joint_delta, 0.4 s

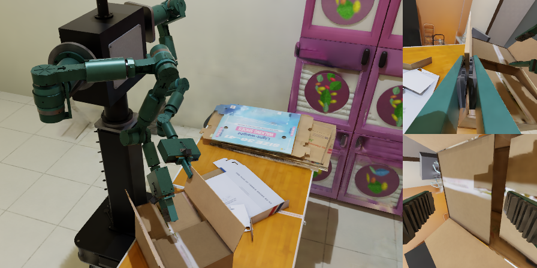R joints -3 114 -77 -109 -109 -64 114, 361 -378 216, 51 -49 -70, -50 49 -71, 80. L joints 62 105 -11 -56 55 42 -110, 348 -155 228, 68 -67 -28, -60 -74 30, 4. Camera 789 -1239 1211, -29 77 -56, 94 35 0

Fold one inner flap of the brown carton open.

R400426487581416451456500 L500496499499502500499496
